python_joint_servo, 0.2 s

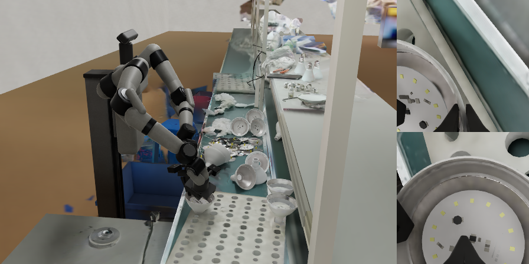R joints -33 75 -51 -84 25 8 -67, 348 -379 101, -10 50 -86, 86 -39 -33, 0. L joints -35 -24 -83 -61 -20 29 -47, 304 -343 101, -4 -46 -89, -75 61 -28, 5. Camera 482 -1755 879, -9 93 -34, 100 10 0
right.servo_j([-0.577, 1.305, -0.887, -1.459, 0.440, 0.138, -1.177])
right.gripper.move(0.000)
left.servo_j([-0.612, -0.426, -1.446, -1.063, -0.343, 0.499, -0.814])
left.gripper.move(0.005)

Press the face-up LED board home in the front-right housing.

right.servo_j([-0.582, 1.296, -0.893, -1.475, 0.421, 0.177, -1.156])
left.gripper.move(0.000)
